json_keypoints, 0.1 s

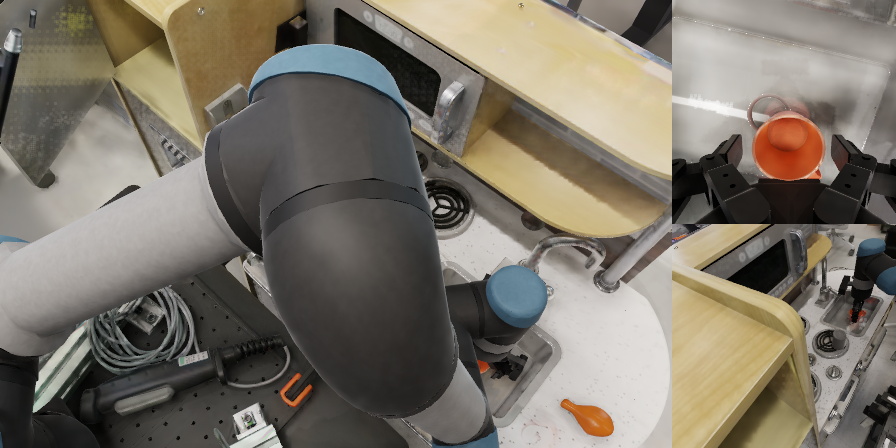R 565 -244 -33, 1 0 -100, 26 -96 0, 78. Camera 202 -289 921, 34 36 -87, 72 -69 0
{"arm": {"points": [563.8, -243.7, 87.0, 551.6, -196.7, -33.2, 577.5, -291.0, -32.9]}}

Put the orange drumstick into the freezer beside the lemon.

{"arm": {"points": [563.9, -244.6, 117.3, 551.3, -197.6, -2.8, 577.9, -291.7, -2.6]}}
